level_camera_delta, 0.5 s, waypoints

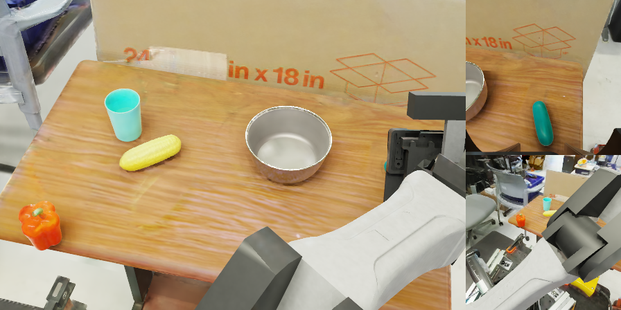R 228 592 437, 2 57 82, 100 0 -2, 55. Camera 639, 0 77 64, 100 0 0

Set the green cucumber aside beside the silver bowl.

R504530543500501500501
